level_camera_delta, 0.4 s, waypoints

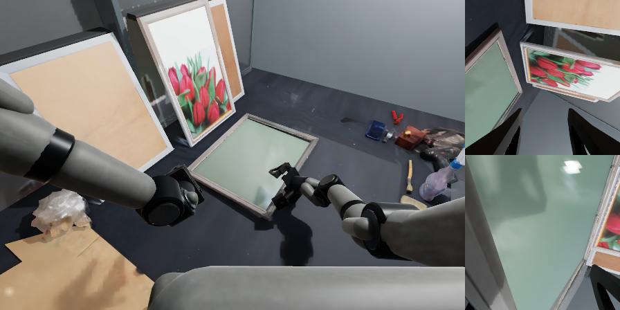R 170 684 525, -52 60 61, -51 -79 35, 90. L -135 475 384, -24 40 88, -44 -86 27, 41. Base. Camera 731, 0 72 69, 100 0 0

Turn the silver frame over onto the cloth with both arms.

R506504501493501489500 L498500499500500500501 B500500500
